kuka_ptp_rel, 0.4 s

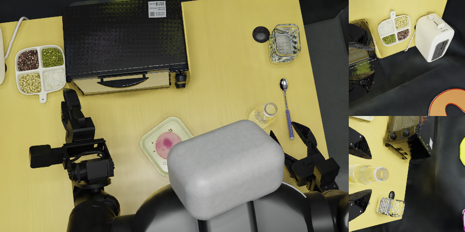R joints 80 -29 -9 -139 -16 -12 -3, 215 -242 212, 88 23 -42, 26 -97 0, 59. L joints 42 10 1 -147 68 -9 47, 358 328 265, 82 33 -47, 56 -34 76, 42. Camera 82 71 1339, 18 -2 -98, -12 -99 0

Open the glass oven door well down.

R: GRIP(59.7)
L: PTP_REL {A1 -9.69, A2 4.33, A3 -10.97, A4 0.64, A5 16.89, A6 -6.64, A7 15.05}
L: GRIP(40.3)
